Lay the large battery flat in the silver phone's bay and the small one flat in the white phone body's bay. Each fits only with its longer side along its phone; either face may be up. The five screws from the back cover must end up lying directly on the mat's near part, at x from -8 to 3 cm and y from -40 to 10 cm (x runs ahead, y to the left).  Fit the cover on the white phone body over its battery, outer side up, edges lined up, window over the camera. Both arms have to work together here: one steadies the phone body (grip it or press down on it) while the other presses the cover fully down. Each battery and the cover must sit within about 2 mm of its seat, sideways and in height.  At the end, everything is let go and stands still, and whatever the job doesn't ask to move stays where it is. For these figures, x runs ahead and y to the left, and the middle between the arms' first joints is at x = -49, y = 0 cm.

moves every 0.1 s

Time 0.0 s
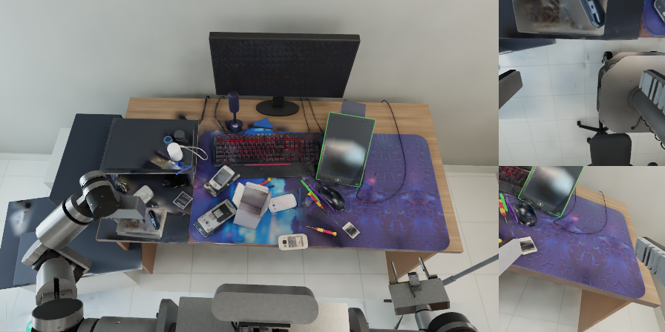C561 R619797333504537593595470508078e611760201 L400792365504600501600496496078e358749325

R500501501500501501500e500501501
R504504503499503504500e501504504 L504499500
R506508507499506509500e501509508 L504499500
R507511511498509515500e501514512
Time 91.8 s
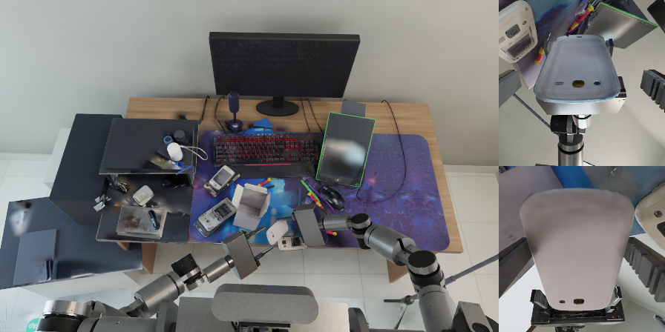C561 R525835375416553511534567433061e615760320 L512829364581515557467431564079e407789287

L495499495
L495498496
L496498497
L496499497
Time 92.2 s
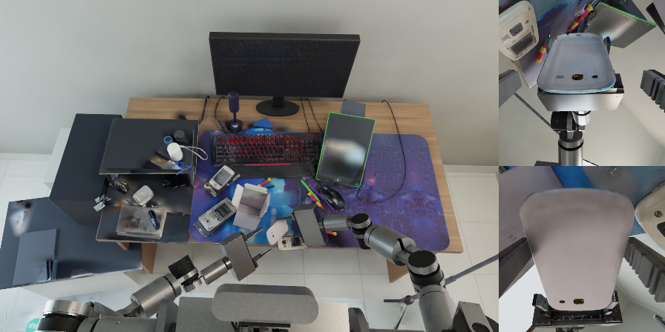C561 R525835375416553511534567433061e615760320 L511828363581515557467431564079e405790286

L496499497
L497499497
L497499497
L497499498
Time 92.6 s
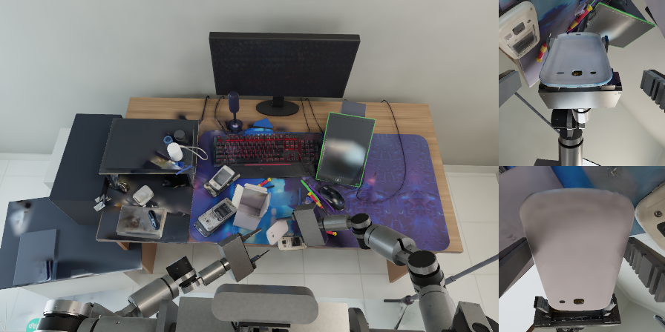C561 R525835375416553511534567433061e615760320 L509828362581515557467431564079e403790284

L498499498
L498499498
L498500498
L498499499
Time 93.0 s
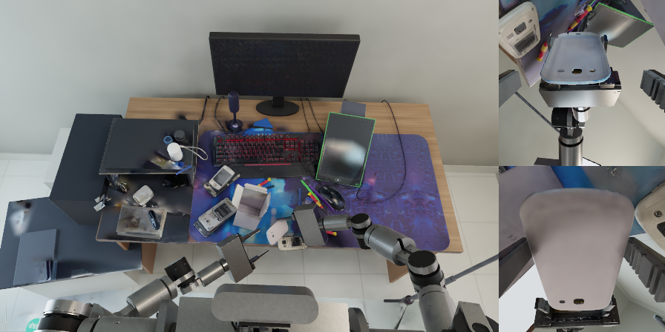C561 R525835375416553511534567433061e615760320 L508828361581515557467431564079e402790284

L498499498
L498500498
L498500499
L499499499
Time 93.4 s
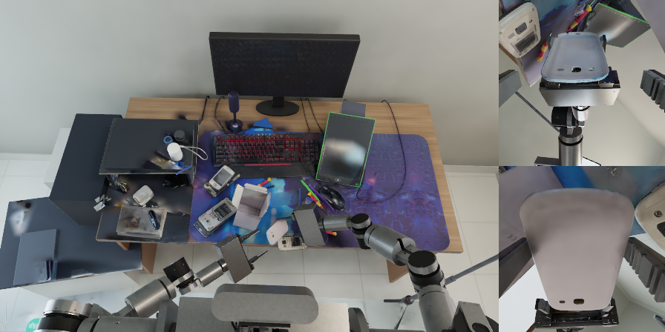C561 R525835375416553511534567434061e615760320 L507827361581515557467431564079e401790283

L499499498
L498499498
L498499498
L498500499
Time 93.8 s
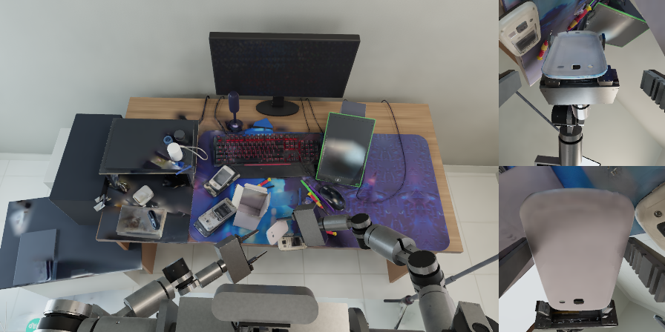C561 R525835375416553511534567434061e616760320 L507827360580515557467431564079e400790283

hold
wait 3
R505501498497504495500
R511503496493508490500
R516504499492509489500
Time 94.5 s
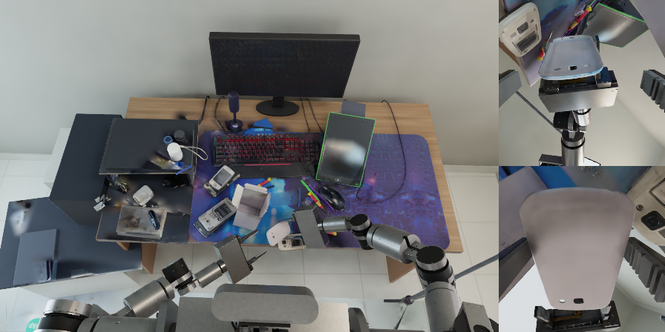C561 R527836373422561513533558426061e621755322 L506827360580515557467431564079e399790283

R515504498492509489500
R514504497492508488500
R513503497493507489500
R508502499496504493500
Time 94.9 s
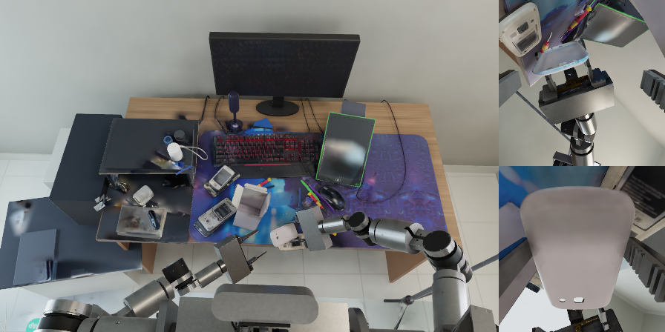C561 R532838371434574512532543416061e622744329 L506827360580515557467431564079e399790283

R507502499496504494500
R508503497494506492500e492483509
R506502498495505493500
R505503497496504493500
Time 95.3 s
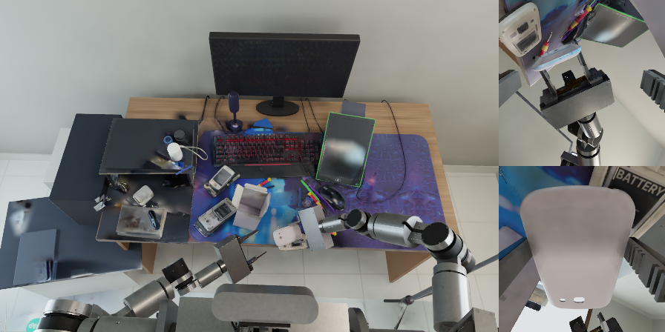C561 R536839370443581511527532409061e620739332 L506827360580515557467431564079e399790283

R506504497495505493500
R506504498496503493500
R504502498497502495500
R503502498498502495500
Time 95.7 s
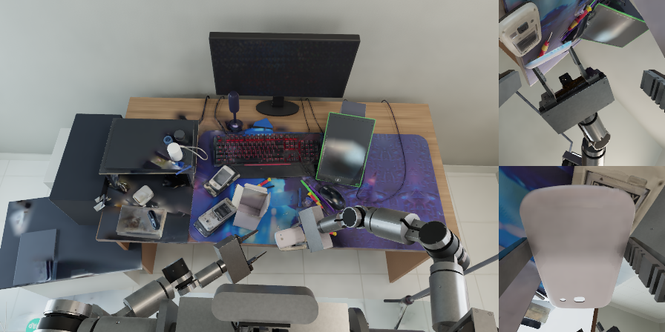C561 R538841369451587509524523406061e618738332 L506827360580515557467431564079e399790283

R503503498497504495500
R503503498497503495500
R503502498496503495500
R502501498497502496500
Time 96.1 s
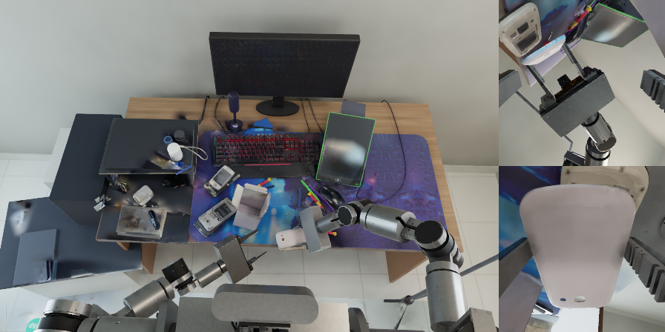C561 R539842368457590507521517404061e615738333 L506827360580515557467431564079e399790283

R502502498498502497500
R502503499497503496500
R501502499497503496500
R501501498498502497500e496506498
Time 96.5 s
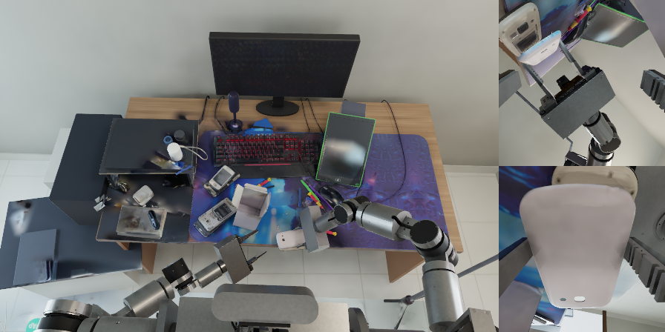C561 R540842368462592505517512402061e612738333 L506827360580515557467431564079e399790283

R502502499498502497500e497508497
R502503498497502497500
R500502498498502497500
R501502499498502497500
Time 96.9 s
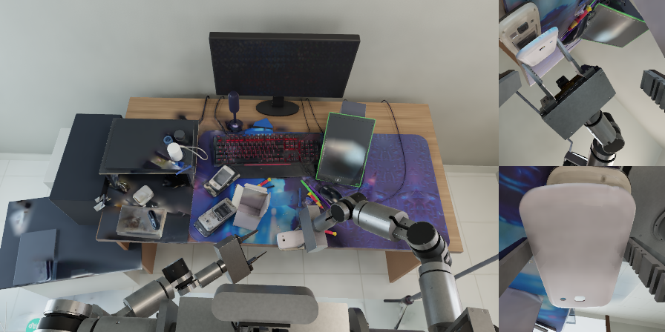C561 R541843367466594502514508401061e610740332 L506827360580515557467431564079e399790283

R501502499497502497500e494509496
R501502499497503497500e494510495
R501503497497502496500
R501502499497502496500
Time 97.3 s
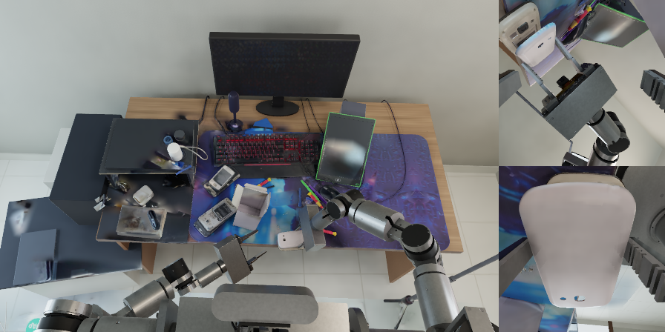C561 R541844367471596500511503401061e607742332 L506827360580515557467431564079e399790283

R500502499497503497500
R500502499498502497500e494508496
Re497508496
hold
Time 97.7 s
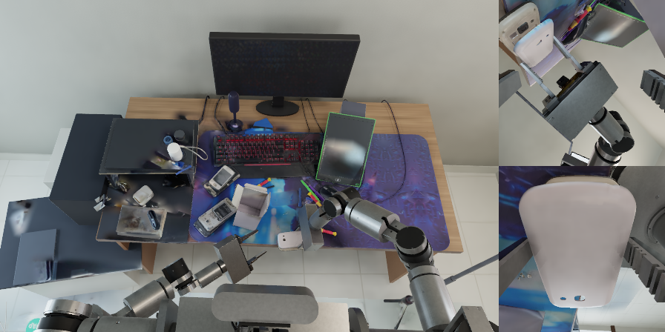C561 R541844367474597498509500400061e604744331 L506827360580515557467431564079e399790283

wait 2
R500501500
R500502500500501501500
R500502499
R500502500
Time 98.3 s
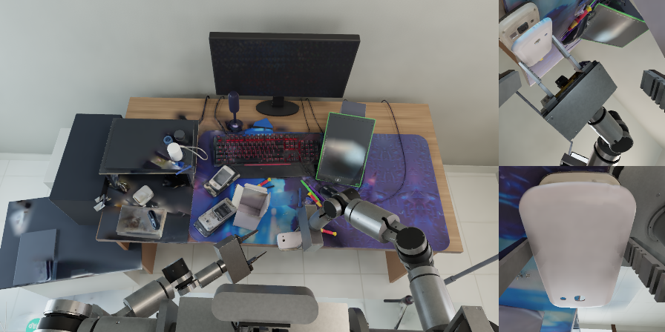C561 R541845366474596498508500400061e604745330 L506827360580515557467431564079e399790283

R500503500e501510495
R499503499500500501500e502511494
R499503498
R500502500
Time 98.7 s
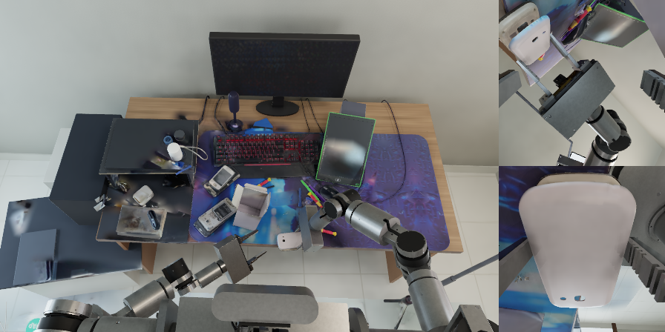C561 R541846366473596498508500400061e604747329 L506827360580515557467431564079e399790283

R500503500
R500503499500500501500
R500502499
R500502500
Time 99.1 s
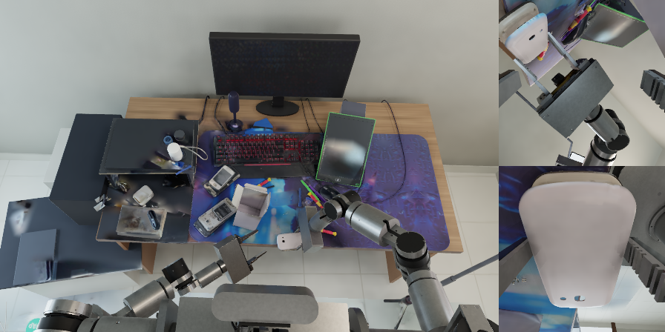C561 R541847366472596498508500400061e604748328 L506827360580515557467431564079e399790283

Re500507496
Re501507496
hold
hold
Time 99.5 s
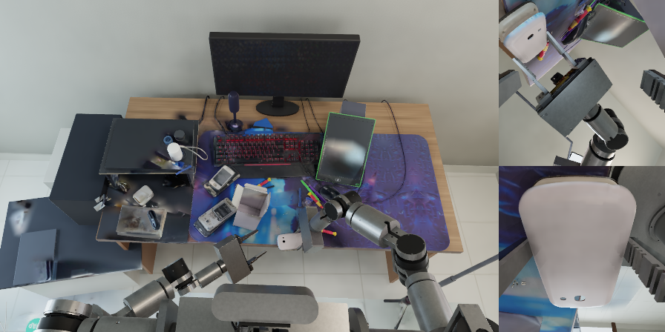C561 R541847366472596498508500400061e605750328 L506827360580515557467431564079e399790283

hold
hold
hold
hold
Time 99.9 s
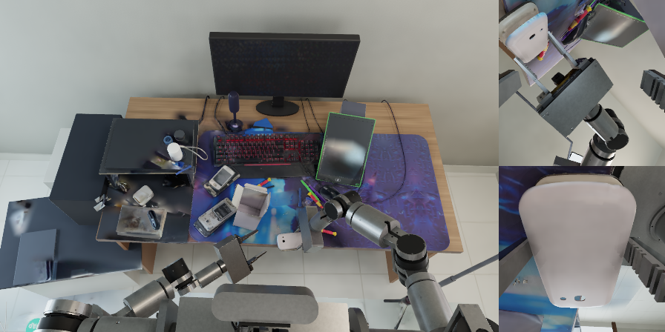C561 R541847366472596498508501400061e605750328 L506827360580515557467431564079e399790283

hold
hold
R500501500
R500502500
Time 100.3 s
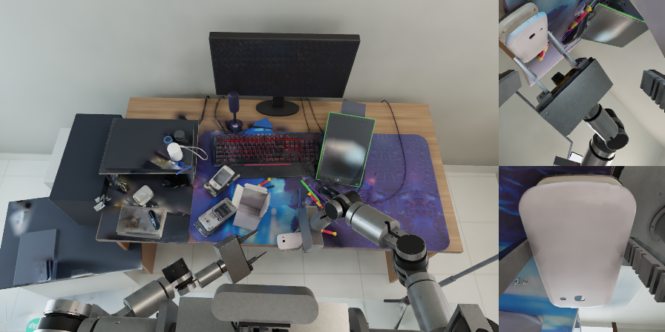C561 R541847366472596498508500400061e605750327 L506827360580515557467431564079e399790283

R500502500
R500503501
R500503501
R500502500
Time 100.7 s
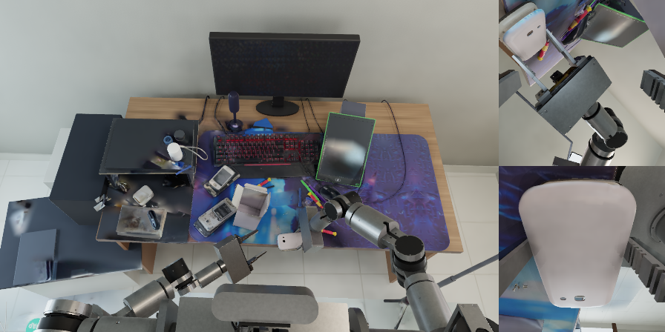C561 R541848367472596498508500400061e604751327 L506827360580515557467431564079e399790283

hold
Re500505497
Re500505497
hold
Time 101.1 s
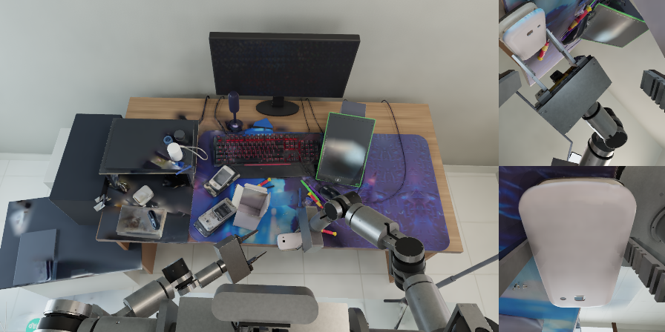C561 R541849366472596498508500400061e604752326 L506827360580515557467431564079e399790283

hold
hold
hold
hold
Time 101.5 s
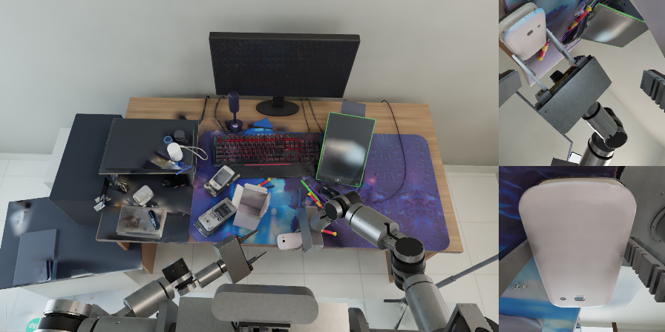C561 R541848367472596498508500400061e604752326 L506827360580515557467431564079e399790283

hold
R500500500500500501514
R500501500500500501509
hold
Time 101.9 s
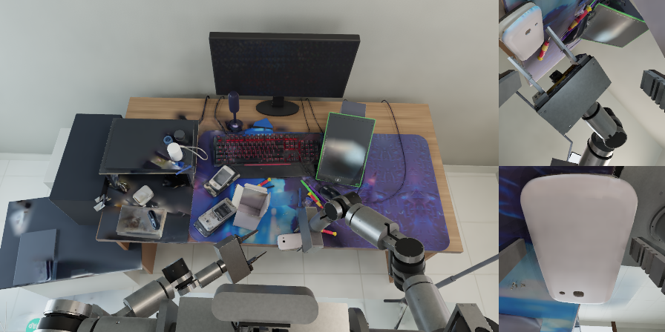C561 R541849366471596498508500400071e604752326 L506827360580515557467431564079e399790283

hold
hold
hold
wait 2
R500502500
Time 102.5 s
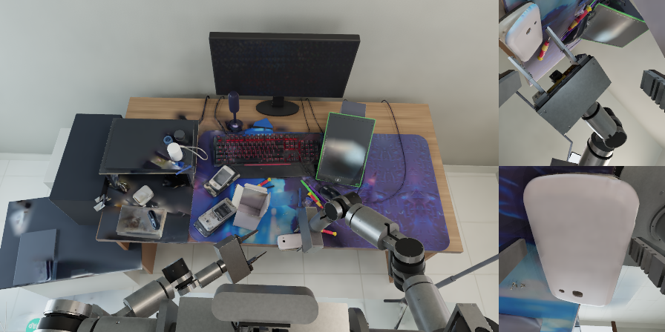C561 R541849366471596498508500400070e604752326 L506827360580515557467431564079e399790283

R500503500
R500502500
R500502500
R500502500
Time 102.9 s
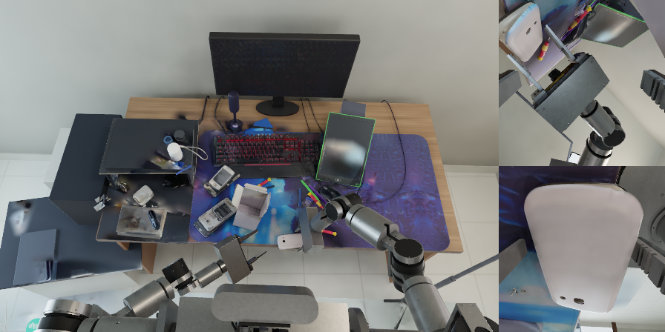C561 R541850367471596498508500400070e603753326 L506827360580515557467431564079e399790283

R499503499
R499503500
hold
hold
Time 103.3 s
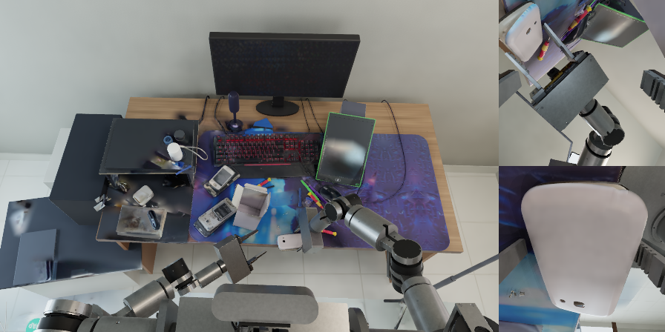C561 R541851367471596498508500400070e602753325 L506827360580515557467431564079e399790283

hold
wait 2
R500500500500500500495
R501500500500500500495
R500500500500500500495
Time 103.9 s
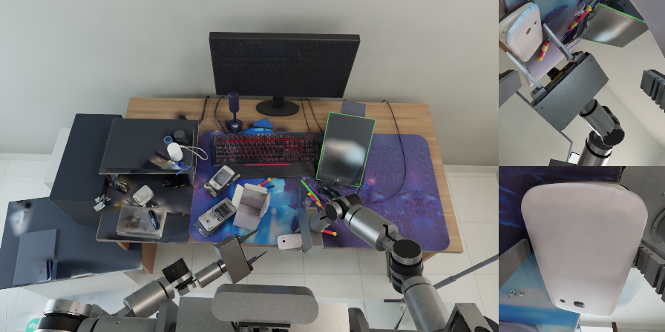C561 R541851367471596498508500400065e602753325 L506827360580515557467431564079e399790283

R500500500500500500495
R500500500500500500495
R500500500500501500495
R500500500500500500495
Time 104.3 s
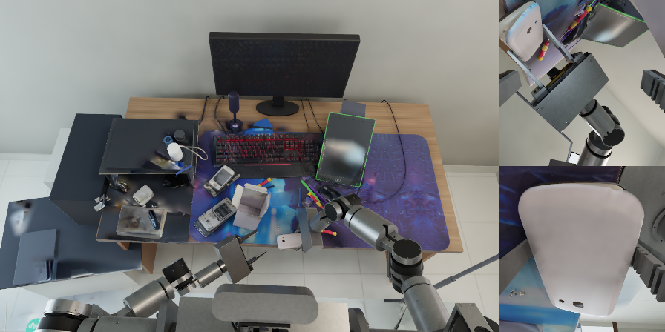C561 R541851367471596498507500400062e602753325 L506827360580515557467431564079e399790283

R500500500500500500495
R500500500500500500507
hold
hold
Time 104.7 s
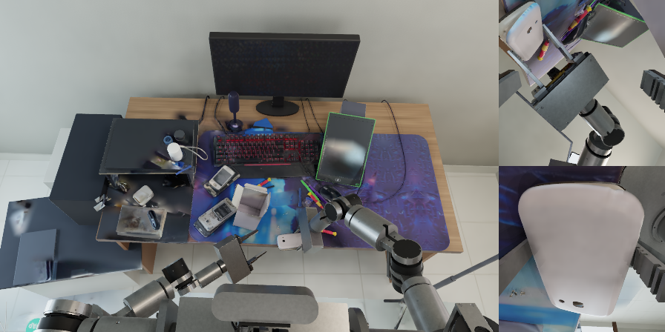C561 R541851367471596498508501400062e602753325 L506827360580515557467431564079e399790283

hold
hold
L503501500506503505460
L505501500512505510460
L506501501514506512461
